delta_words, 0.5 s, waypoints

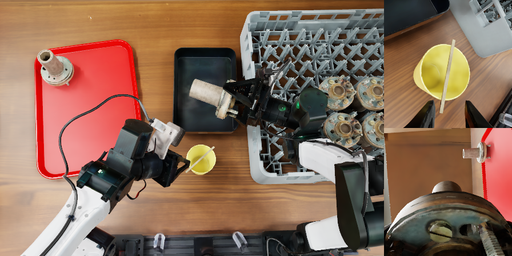R 83 698 297, -95 2 32, 1 100 -4, 93. L -23 767 157, 66 71 23, 70 -48 -53, 28. Camera 909, 0 95 30, 100 0 0

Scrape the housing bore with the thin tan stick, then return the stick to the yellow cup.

R down 1 tipaway 0 close 41 L right 6 near 6 tipaway 12 cw 7 tipleft 16 close 1
